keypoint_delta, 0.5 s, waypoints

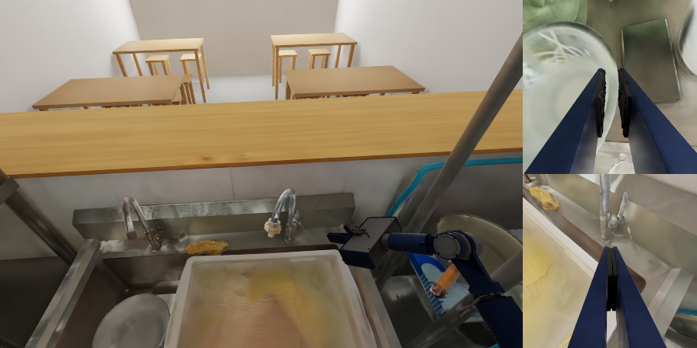R 200 635 448, -53 66 54, 72 0 70, 0. L -840 399 302, -57 79 -21, -2 24 97, 10. Base. Camera 1032, -1 65 76, 100 2 0

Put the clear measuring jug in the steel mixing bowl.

R500500500499500499498500500 L535428517496496541482501563 B499500500
